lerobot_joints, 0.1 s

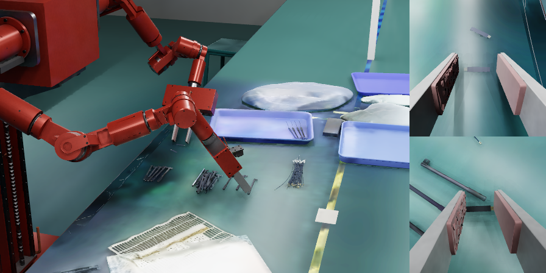R joints 154 -91 -117 -50 33 77 -12, 608 -117 30, 46 32 -83, 56 -83 -1, 27. L joints -112 -60 141 -117 -61 67 34, 342 152 22, -1 -69 -72, -100 1 1, 37. Camera 970 -1670 831, -27 88 -39, 96 29 0
{"right_j1.pos": 154.4, "right_j2.pos": -90.7, "right_j3.pos": -116.7, "right_j4.pos": -49.6, "right_j5.pos": 32.6, "right_j6.pos": 76.7, "right_j7.pos": -11.9, "right_grip.pos": 28, "left_j1.pos": -112.2, "left_j2.pos": -59.8, "left_j3.pos": 141.1, "left_j4.pos": -116.8, "left_j5.pos": -61.2, "left_j6.pos": 67.3, "left_j7.pos": 34.0, "left_grip.pos": 40}

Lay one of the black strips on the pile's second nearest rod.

{"right_j1.pos": 155.9, "right_j2.pos": -92.3, "right_j3.pos": -117.0, "right_j4.pos": -44.5, "right_j5.pos": 32.6, "right_j6.pos": 73.9, "right_j7.pos": -13.3, "right_grip.pos": 0, "left_j1.pos": -111.9, "left_j2.pos": -60.6, "left_j3.pos": 141.5, "left_j4.pos": -115.8, "left_j5.pos": -60.7, "left_j6.pos": 66.9, "left_j7.pos": 34.5, "left_grip.pos": 39}
